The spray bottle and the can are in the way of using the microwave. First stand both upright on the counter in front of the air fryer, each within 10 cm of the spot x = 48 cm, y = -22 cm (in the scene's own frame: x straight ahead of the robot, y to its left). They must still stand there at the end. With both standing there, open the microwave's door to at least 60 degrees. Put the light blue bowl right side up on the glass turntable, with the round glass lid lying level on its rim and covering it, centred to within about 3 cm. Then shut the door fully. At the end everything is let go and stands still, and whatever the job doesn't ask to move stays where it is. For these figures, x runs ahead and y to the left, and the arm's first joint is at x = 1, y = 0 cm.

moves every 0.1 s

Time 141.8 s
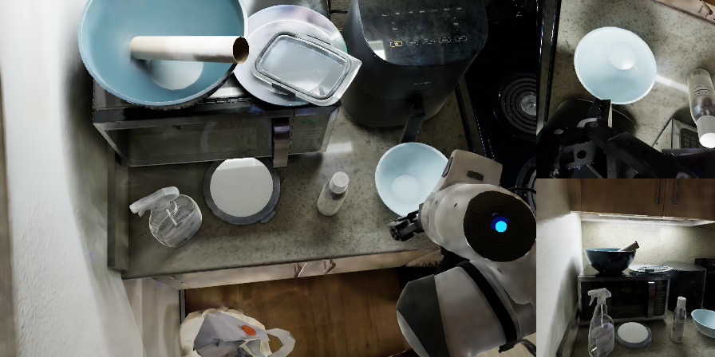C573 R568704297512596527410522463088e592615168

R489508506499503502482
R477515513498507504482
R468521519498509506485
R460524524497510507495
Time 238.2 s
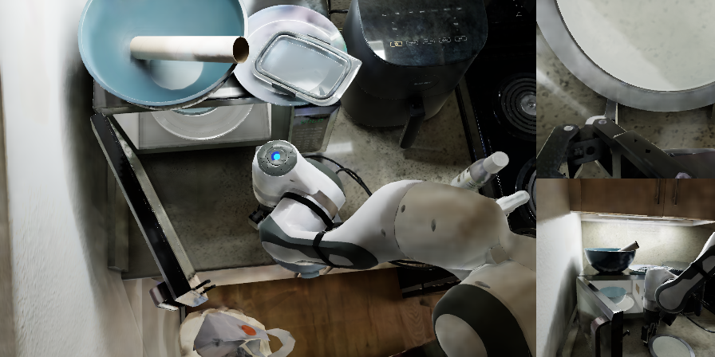C573 R504783318499600498435498424079e573646256

R520497483501503498500
R519497484502503499500
R518497486502503499500
R516497488502503499500
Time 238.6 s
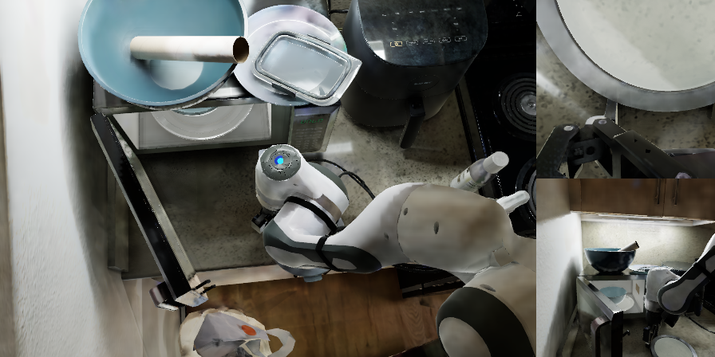C573 R505783316499600498435498424079e574645255

R515496489501503498500
R514497491501503498500
R514497491501503498500
R514497491501503498500
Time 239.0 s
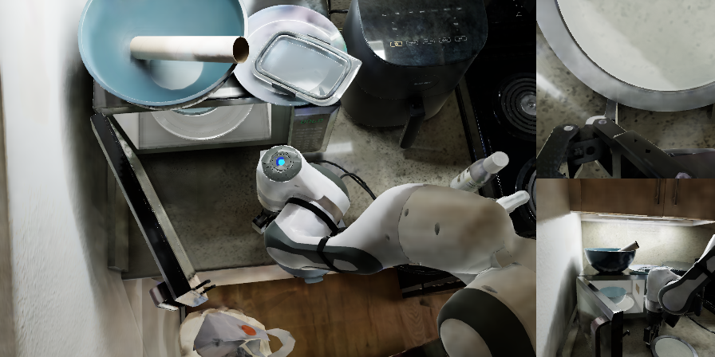C573 R506783315499600498434498425079e574644254

R513497491
R509497493
R506499495
R502500497
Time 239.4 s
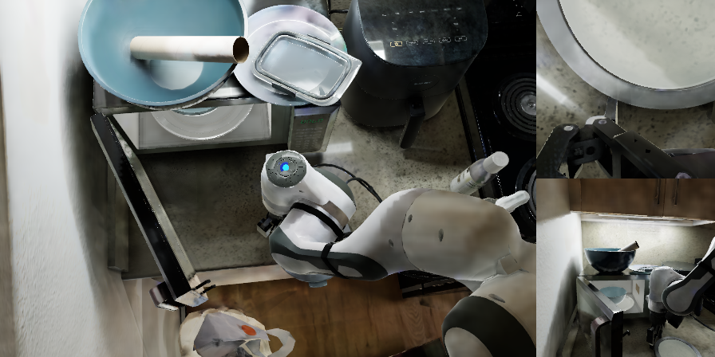C573 R509782313501600499433500426079e574642252

hold
R498501501
R497502501
R497502501
R497502501
R497502501
R497502501
R497502501
R497502501
R495485503
R493469505
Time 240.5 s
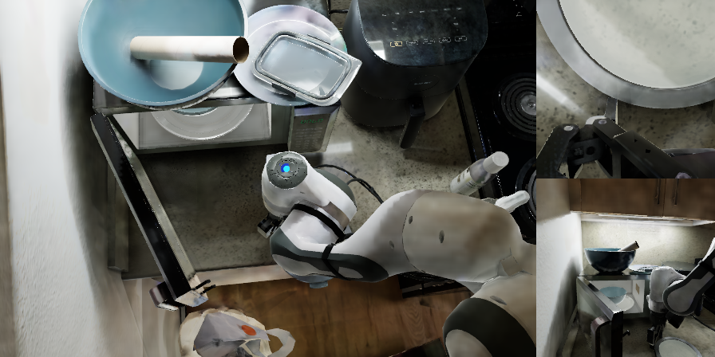C573 R509781313500600499432500426079e574641251

R495460500505498498469
R501454494509497494469
R509462481514495488472
R515472471519495484482
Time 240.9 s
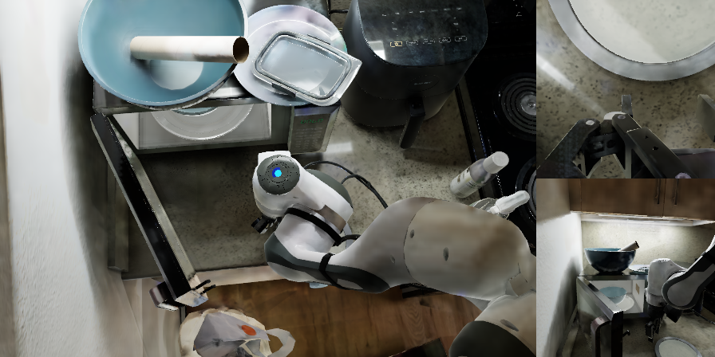C573 R506772312504600507435508425053e572635246

R518480465522495482491
R519483464524495482500
R519483467525495483500
R520482469525495483500
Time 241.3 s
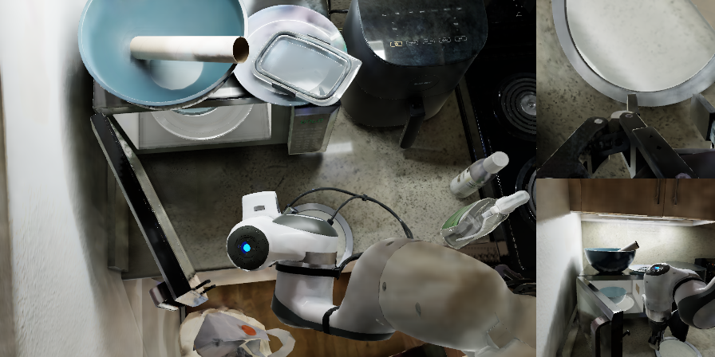C573 R508771301520594528443534426048e565629235

R521481471526495483500
R520480473526494483500
R518480474526494484500
R516480474526494484500
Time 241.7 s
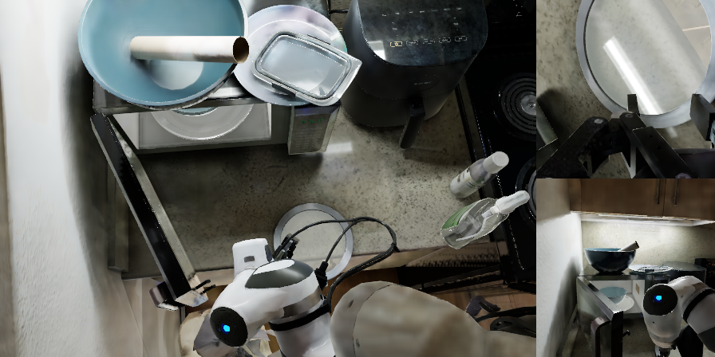C573 R512769291533580550455560433048e560626227

R514481475526494485500
R511482475527494485500
R506488475527494485500
R500496475526494486500
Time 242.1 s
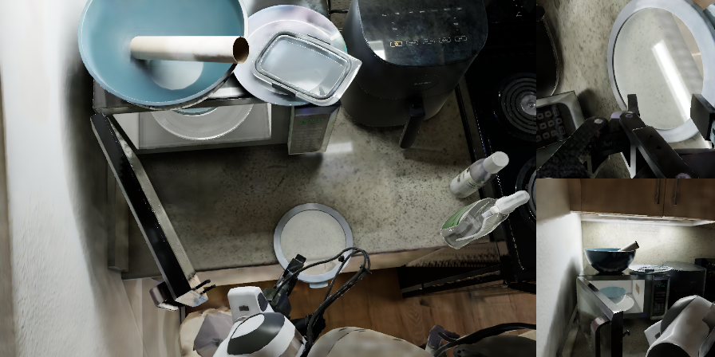C573 R517765281542559569470581449048e552627222

R493508477525495487500
R488517479525497487500
R485524484523498488500
R482527489521499490500
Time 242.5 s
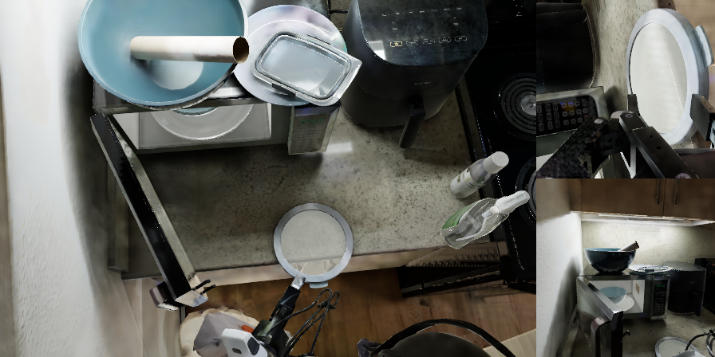C573 R516767273547536581483593468048e539636222

R483523497515499493500
R486522503514499494500
R489518506513500494500
R490513507511500496500
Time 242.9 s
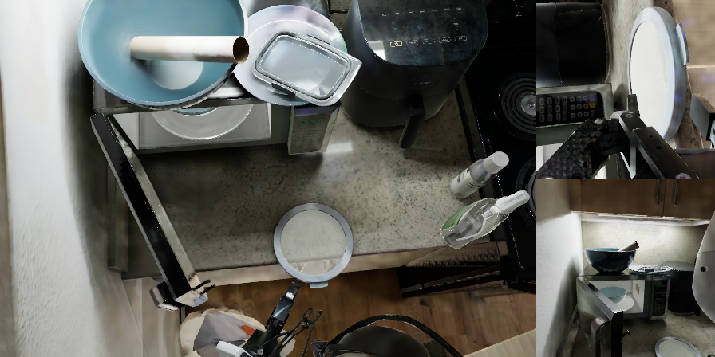C573 R515773271549522584490598480048e528648224

R490513506510499496500e475533496
R491511506510499497500e478531495
R491510506510499496500
R492510505509499496500
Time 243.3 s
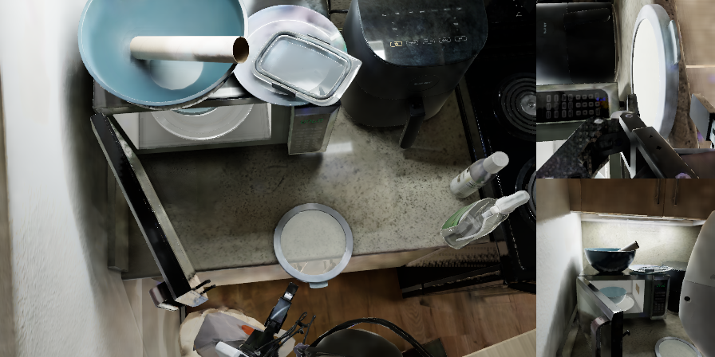C573 R514776272549514586494599488048e522655223

R493510505509499497500
R494508505507499498500
R494506505506499498500
R493504505505499499500
